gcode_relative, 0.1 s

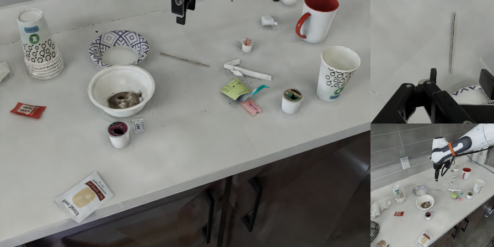R 723 157 139, 4 4 -100, -76 64 -1, 60. Camera -111 439 752, 62 -21 -76, -31 -95 1

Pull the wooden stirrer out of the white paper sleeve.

G91 G1 X0.3 Y0.5 Z-0.8
